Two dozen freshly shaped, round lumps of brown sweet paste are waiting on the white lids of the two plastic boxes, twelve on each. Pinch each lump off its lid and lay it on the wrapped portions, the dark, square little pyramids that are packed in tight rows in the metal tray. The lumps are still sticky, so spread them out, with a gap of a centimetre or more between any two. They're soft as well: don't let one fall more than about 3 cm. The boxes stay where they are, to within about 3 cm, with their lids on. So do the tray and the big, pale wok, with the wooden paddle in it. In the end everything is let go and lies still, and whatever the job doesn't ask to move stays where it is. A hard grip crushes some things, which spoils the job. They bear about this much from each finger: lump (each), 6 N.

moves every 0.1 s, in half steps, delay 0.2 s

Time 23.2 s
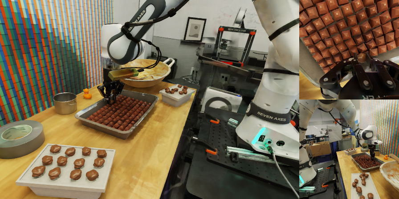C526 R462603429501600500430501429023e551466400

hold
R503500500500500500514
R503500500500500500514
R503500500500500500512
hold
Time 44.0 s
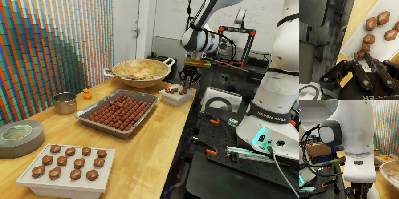C526 R563592481500600500400500504023e592442408

R498502504
R502494503
R506486501
R506476501
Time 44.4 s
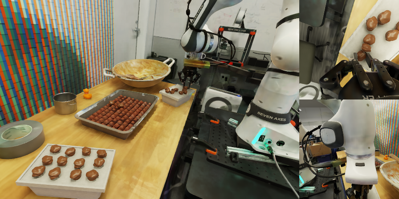C526 R563593481501600500400501504023e591442409

R506466501
R504458502
R504454502
R506458498
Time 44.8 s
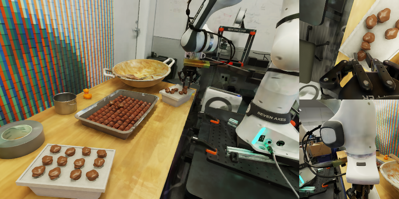C526 R563592482501600500400501504023e591442409

R508466494
R510474490
R510478487
R510480487
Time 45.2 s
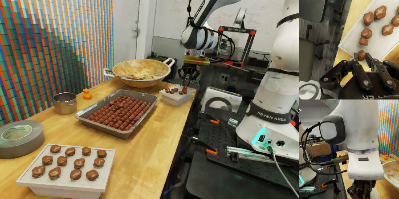C526 R562589484500600501400500504023e592441408

R507482490
R503486490
R500492490
R500500490
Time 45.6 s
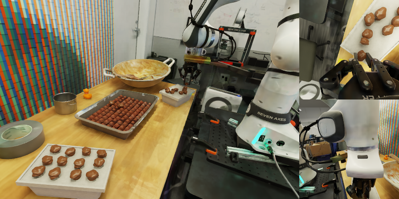C526 R563587483501600500400501505023e594440407

R500504493
R500504497
hold
R500502503
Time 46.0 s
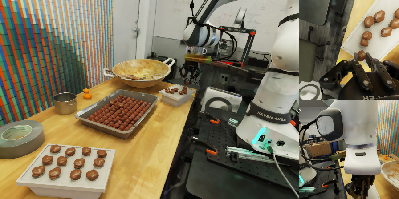C526 R563586482501600499400501505023e595440405

R501502504
R500502503
R500502503
R498502504
R498502504
R498502504
R498502504
R500502503
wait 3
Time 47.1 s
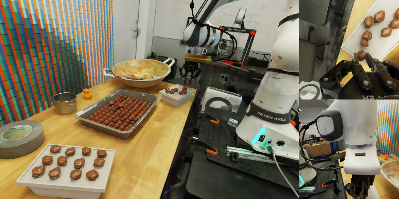C526 R563586482501600500400501505023e595440405

R493490490
R487478480
R449476455
R417474432
R385478406
R368484386
